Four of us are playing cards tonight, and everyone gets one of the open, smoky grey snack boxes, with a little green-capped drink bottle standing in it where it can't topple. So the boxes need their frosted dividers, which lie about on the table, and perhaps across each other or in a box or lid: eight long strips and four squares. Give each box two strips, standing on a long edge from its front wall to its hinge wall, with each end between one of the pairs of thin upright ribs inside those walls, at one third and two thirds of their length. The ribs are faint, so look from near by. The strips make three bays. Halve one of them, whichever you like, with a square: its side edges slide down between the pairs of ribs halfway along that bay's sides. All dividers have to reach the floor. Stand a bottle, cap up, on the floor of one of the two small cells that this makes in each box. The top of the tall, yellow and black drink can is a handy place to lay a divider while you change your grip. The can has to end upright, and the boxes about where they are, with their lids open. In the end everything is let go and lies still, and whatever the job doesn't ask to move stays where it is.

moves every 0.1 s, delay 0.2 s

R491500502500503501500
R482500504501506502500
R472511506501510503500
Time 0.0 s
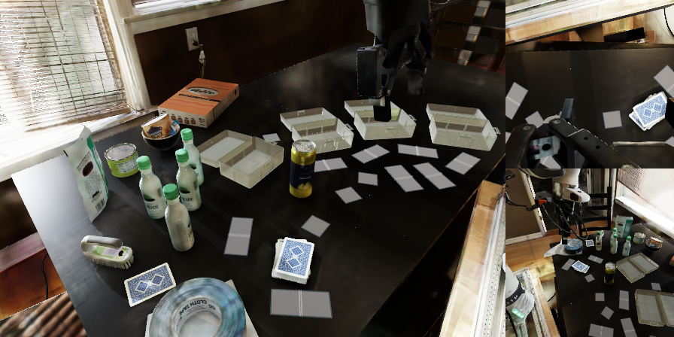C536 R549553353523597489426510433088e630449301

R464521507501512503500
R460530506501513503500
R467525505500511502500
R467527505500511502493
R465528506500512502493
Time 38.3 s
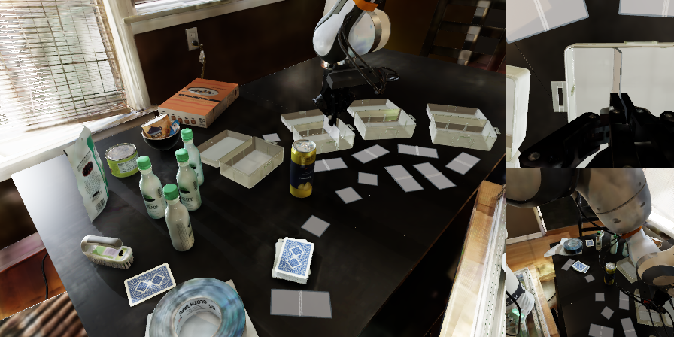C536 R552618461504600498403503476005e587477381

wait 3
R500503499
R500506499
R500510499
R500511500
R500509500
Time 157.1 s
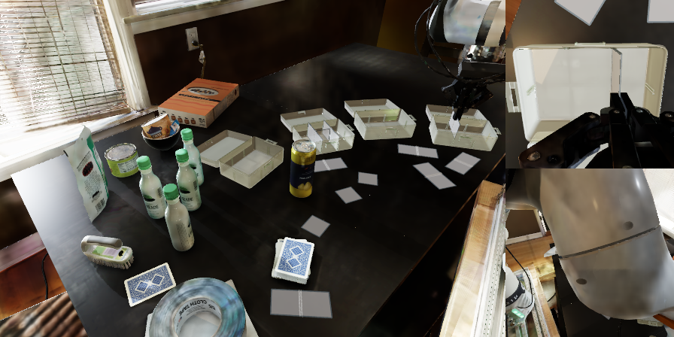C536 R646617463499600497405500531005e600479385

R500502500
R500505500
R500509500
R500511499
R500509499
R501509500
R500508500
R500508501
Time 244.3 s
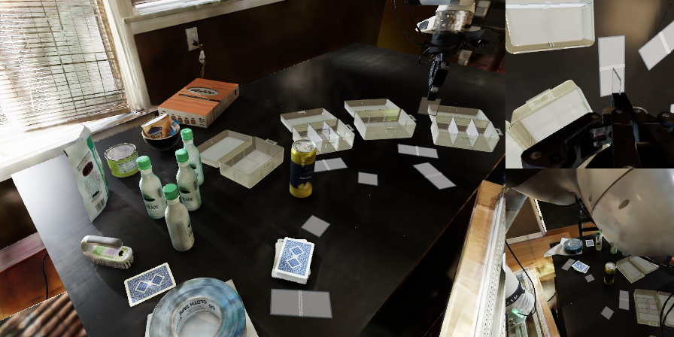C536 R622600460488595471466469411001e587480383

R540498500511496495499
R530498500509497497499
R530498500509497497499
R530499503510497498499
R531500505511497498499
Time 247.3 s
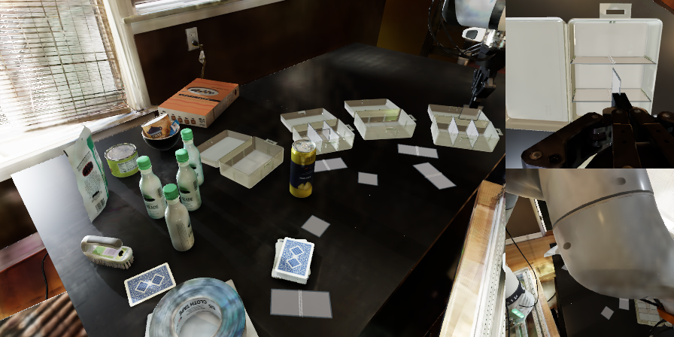C536 R654607462500600500469500405001e594477383

R499499499
R499499499
R499499499
R499499499
R499499499
R499500498
R499501498
R499502498
R499503498
R499504497
R499505497499500499499
R499505497
R499504497
R499503498
R499502498
R499502499
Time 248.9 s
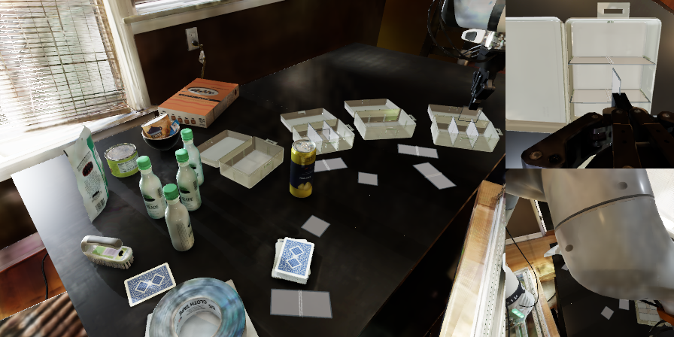C536 R654608461500600499469500405001e594477383

hold
hold
hold
hold
hold
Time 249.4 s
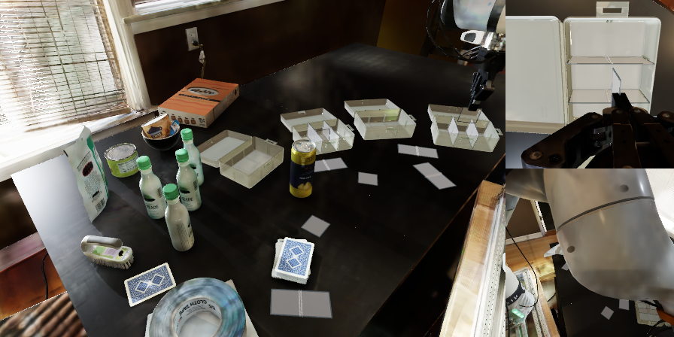C536 R653609461500600499469499405001e594477383

hold
hold
R502499499
R502502499
R502504499
R502504499
R502503500
R501502501
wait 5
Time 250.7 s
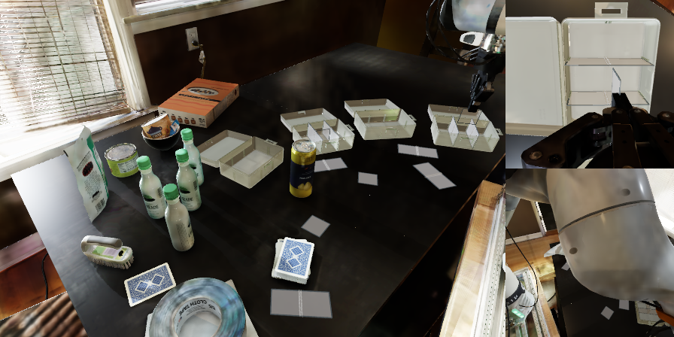C536 R653610461501600499469499405001e593478384

hold
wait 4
R500503499
R500506500
R500507500
R501505500
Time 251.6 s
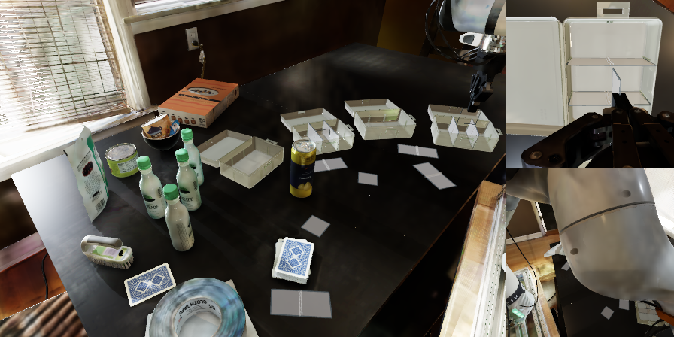C536 R653610461501600499469499405001e593478384

R501503500
R501503500
R501503500
R501503500
R501503500
R501503500
R501503500
R501503500
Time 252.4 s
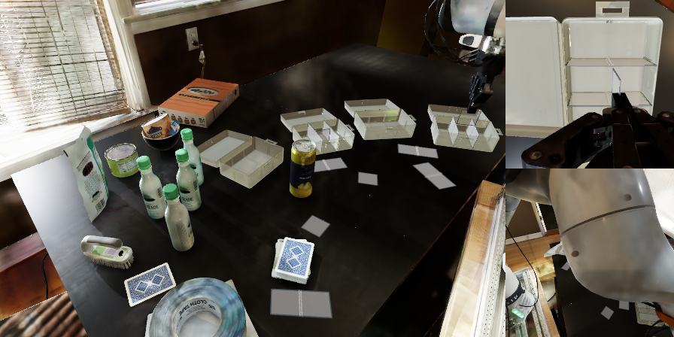C536 R653611461501600499468500405001e593478384

R500503500
R500503500
R500503500
R500503500
R500499500
R500496500
R500491500
R500486500
R500486500
R500486500
R500486500
R500487500
R500488499
R498491498
R497495496
R496499495
R497502495
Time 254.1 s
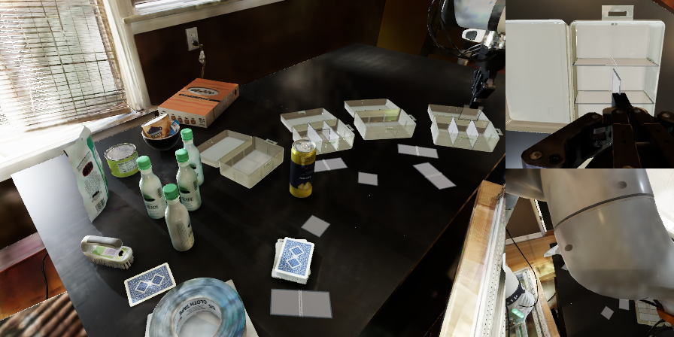C536 R654608462501600501469501405001e594477383

R498503496
R500502497
R501501498
hold
hold
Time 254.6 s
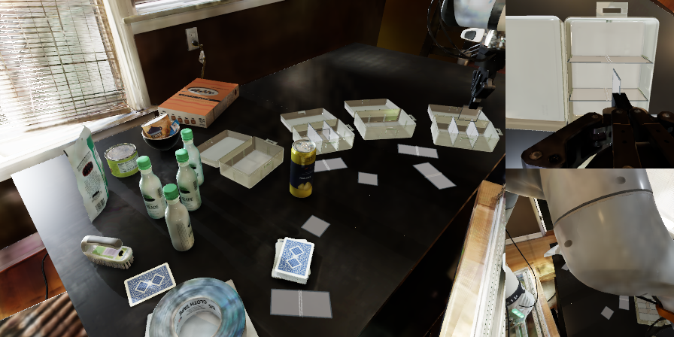C536 R653608461501600499470499405001e594476382

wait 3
R500501501
R500502501
R501503501500500499499
R501504501
R501504501501500498499
R501505501
R502505502
R503505502
R504504503
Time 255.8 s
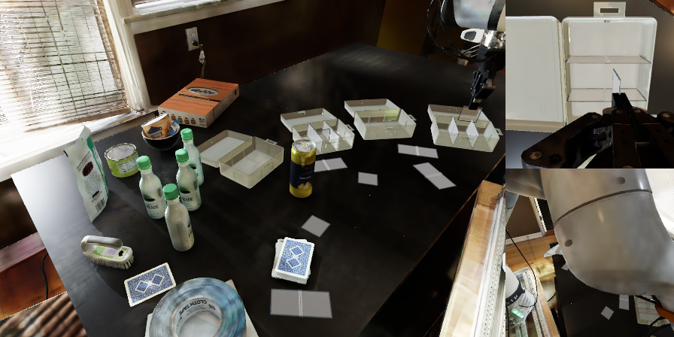C536 R653608460501600499469499405001e593476382

R504504503
R504504503
R504504503
R504504503
R503504503
R501503502
R499502502
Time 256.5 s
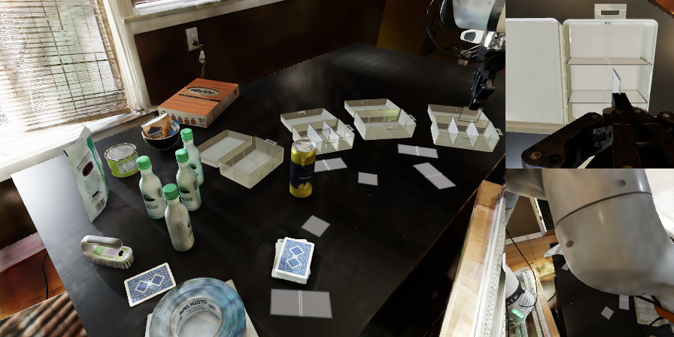C536 R654608460502600499469500405001e593477383

R498501502
R498500502
R498500501
hold
hold
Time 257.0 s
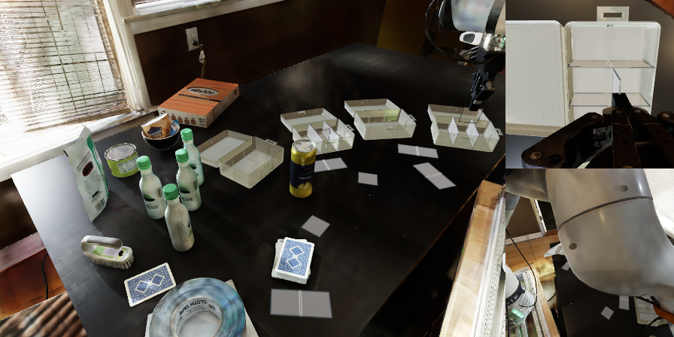C536 R654609461503600499469500405001e593477383

R499502501
R499504501
R500504500
R501503500
R502503500
R502502500
R502502500
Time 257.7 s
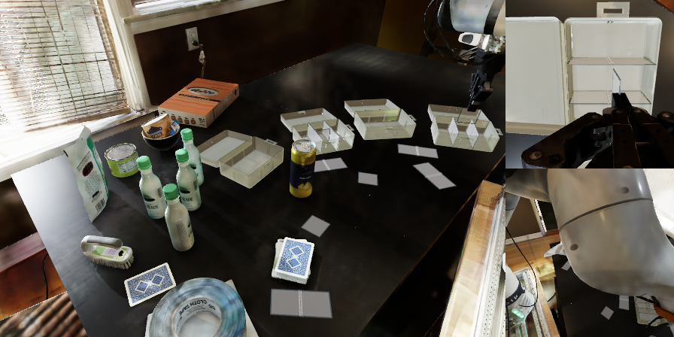C536 R653610461503600500469501405001e593477383

R502501500
R502501500
R502501500
hold
hold
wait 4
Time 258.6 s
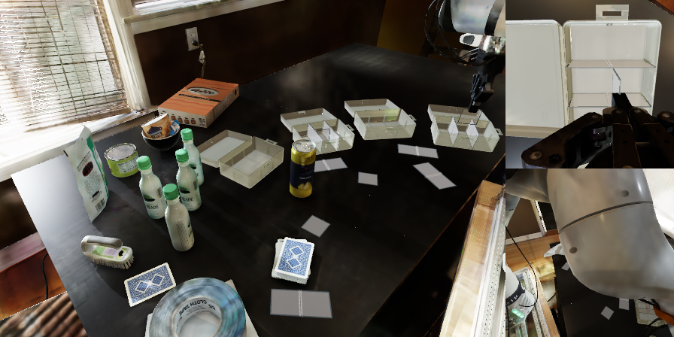C536 R654610461503600500468501405001e593478383

R500500502
R500501502
R500501502
R500501502
hold
hold
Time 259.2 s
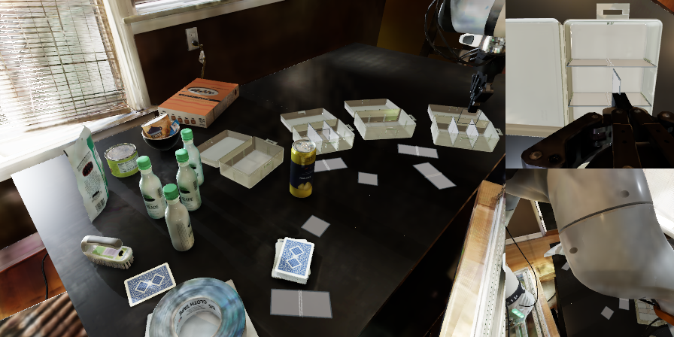C536 R653610461503600500469501405001e593478383

hold
hold
hold
hold
hold
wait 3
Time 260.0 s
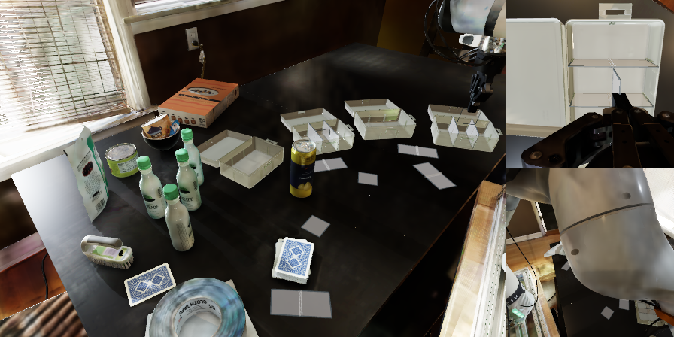C536 R653611461503600500469501405001e593478384

R499500499
R499501499
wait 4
R500502499
R500504499
R501503499
R501503499
R501503499
R500503499
R500503499
R500503499
R500503499
R500502499
R500502499
R500502499
R500502499
R500502499
R500502499
R500499499
R500496499
R500491499
R500486499
R500486499
R500486499
R500486498
R500486498
R500487498
R498490497
R497494495
R496499493
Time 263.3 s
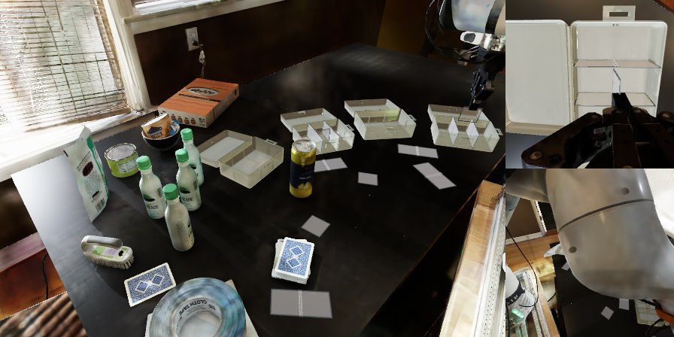C536 R654609462503600501469502405001e593477383

R497501493
R498502495
R499502497
hold
hold
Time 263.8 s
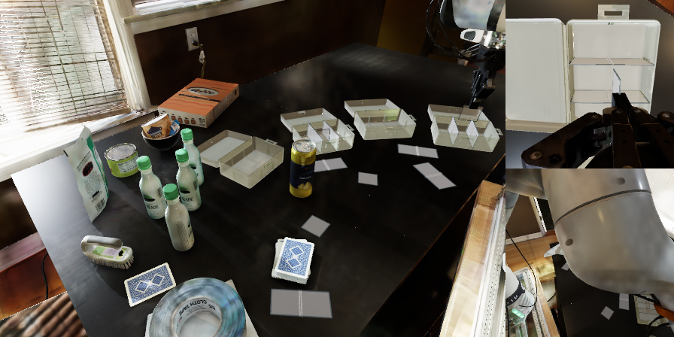C536 R654608461503600500469501405001e593476382

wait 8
R501501501
R501502501500500499499
R501503501
R501504501
R501504501
R501504501
R501504501
R501504501
R501504501
R501504501
R501504502
R500504502
R500503502
R501501503
R502500504
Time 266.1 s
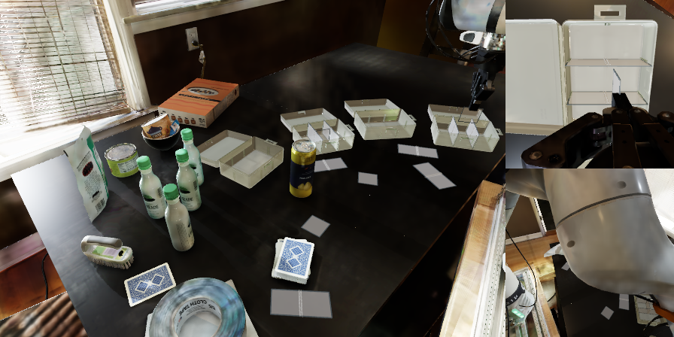C536 R653609460503600499469500405001e593477383

R502499504
R501499503
R501500503
hold
hold
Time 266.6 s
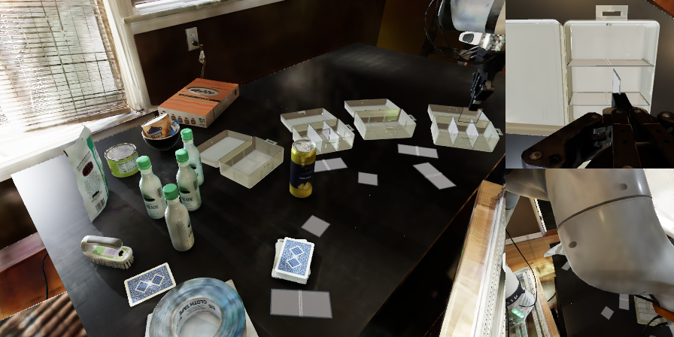C536 R654609461504600500469501405001e592477383

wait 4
R500502500
R500504500
R500504500
R500503500
R500502501
hold
hold
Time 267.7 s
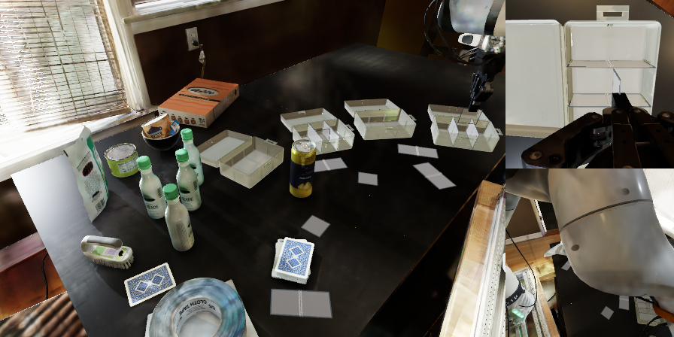C536 R654610461504600499469501405001e592478383

hold
hold
hold
hold
R500503500
